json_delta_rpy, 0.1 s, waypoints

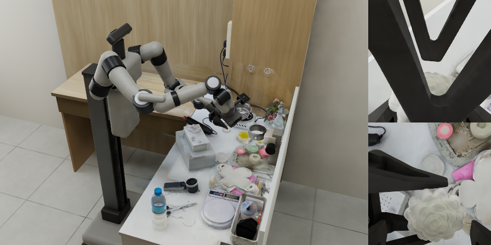R 547 -46 357, -4 56 -83, 84 -44 -33, 62. L 549 -27 323, 84 -47 -28, -54 -76 -36, 46. Camera 863 -1439 1310, -29 77 -56, 93 36 0

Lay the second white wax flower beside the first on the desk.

{"right": {"position": {"x": 2.1, "y": -7.0, "z": 8.0}, "rotation": {"roll": 0.0, "pitch": -0.8, "yaw": 0.3}, "grip": 0.71}, "left": {"position": {"x": -1.2, "y": -0.4, "z": -3.6}, "rotation": {"roll": -0.5, "pitch": -0.3, "yaw": -0.4}, "grip": 0.33}}
